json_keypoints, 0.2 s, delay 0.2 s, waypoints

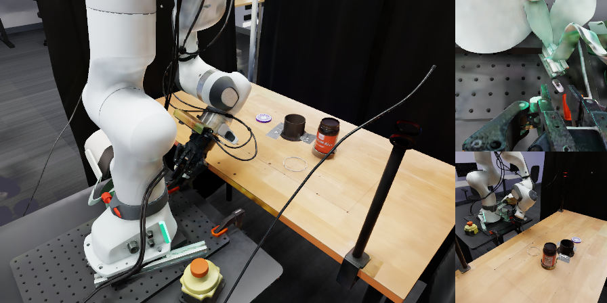R 144 99 61, -72 -3 -69, -1 100 -2, 26. Camera -192 -560 674, 50 64 -58, 78 -62 0
{"arm": {"points": [230.9, 101.8, 143.8, 144.2, 75.6, 61.8, 143.7, 121.8, 60.6]}}

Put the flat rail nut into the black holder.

{"arm": {"points": [234.9, 110.7, 140.9, 150.2, 87.8, 55.9, 149.9, 133.6, 56.2]}}
